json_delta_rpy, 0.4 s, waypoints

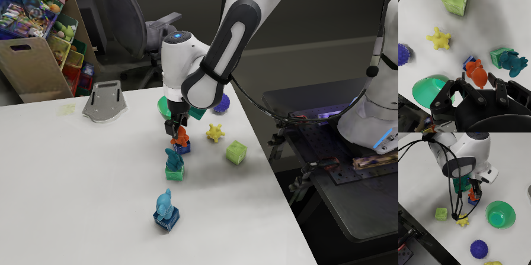R 557 -174 109, 4 -3 -100, 62 78 0, 65. Camera 611 400 726, -14 -66 -74, -98 21 0

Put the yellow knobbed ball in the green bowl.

{"arm": {"position": {"x": -15.9, "y": -3.5, "z": 52.1}, "rotation": {"roll": 0.7, "pitch": 4.5, "yaw": 4.5}, "grip": 1.00}}
